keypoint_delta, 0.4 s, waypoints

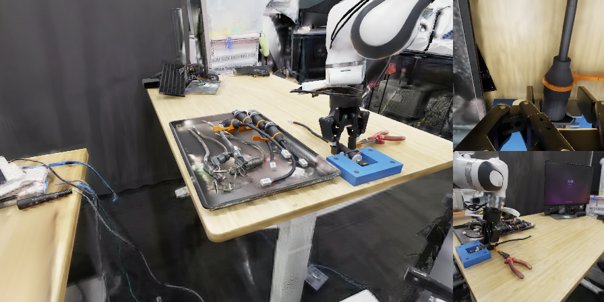R 298 324 584, 7 98 -20, 93 0 36, 52. Camera 346, -1 48 88, 100 3 0

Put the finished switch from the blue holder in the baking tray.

R500500500538500514464499486
